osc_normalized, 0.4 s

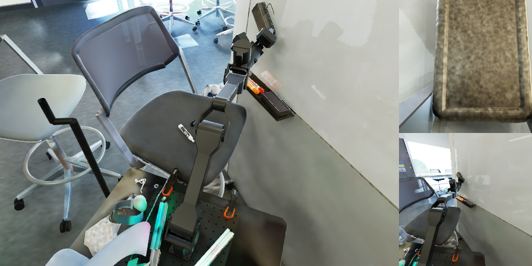R 697 -16 336, 92 -23 33, -40 -47 79, 48. Camera -231 -156 751, 63 28 -72, 41 -91 0

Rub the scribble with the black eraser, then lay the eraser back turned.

[-0.028, -0.025, 0.047, -0.006, -0.002, -0.015, 0.04]
